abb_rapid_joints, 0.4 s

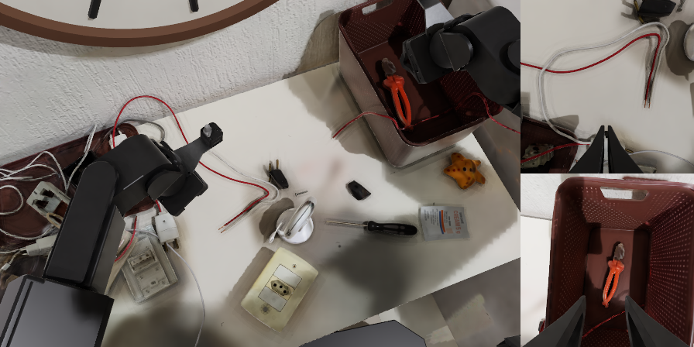R joints -42 34 55 -87 -48 -24 62, 651 -201 190, 49 9 -87, 28 -96 6, 39. L joints 25 -29 -33 76 35 -39 -70, 541 196 84, 12 -24 -96, -86 -50 2, 3. Torso joints 20. Base. Camera 238 135 834, 38 -7 -92, -19 -98 0
T_ROB_R: MoveAbsJ [-42.4,33.8,55.4,-86.7,-48.1,-24.1,62.4], vmax, fine, tool0;
T_ROB_R: g_MoveTo 39.1;
T_ROB_L: MoveAbsJ [25.4,-29.1,-33.0,76.3,35.0,-39.4,-69.7], vmax, fine, tool0;
T_ROB_L: g_MoveTo 3.0;
Set_torso [20.0];
Set_base [0.0,0.0,0.0];

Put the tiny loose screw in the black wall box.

T_ROB_R: MoveAbsJ [-40.7,38.7,56.6,-94.7,-49.8,-18.4,63.9], vmax, fine, tool0;
T_ROB_R: g_MoveTo 39.4;
T_ROB_L: MoveAbsJ [22.0,-30.7,-27.1,80.2,37.4,-26.7,-70.2], vmax, fine, tool0;
T_ROB_L: g_MoveTo 0.0;
